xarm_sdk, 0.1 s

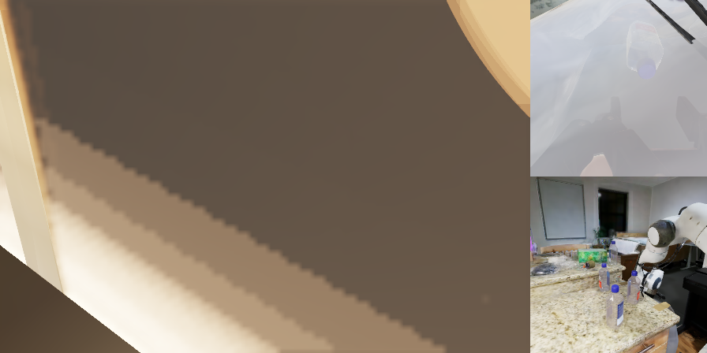R 560 -194 -206, 12 24 -96, -97 25 -6, 55. Camera -228 887 739, 48 -68 -55, -82 -58 0
arm.set_servo_cartesian([559.6, -194.5, -206.2, -176.5, 15.1, -103.4])
arm.set_gripper_position(527)

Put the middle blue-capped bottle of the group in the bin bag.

arm.set_servo_cartesian([558.3, -196.7, -190.3, -176.4, 15.1, -103.2])
arm.set_gripper_position(532)
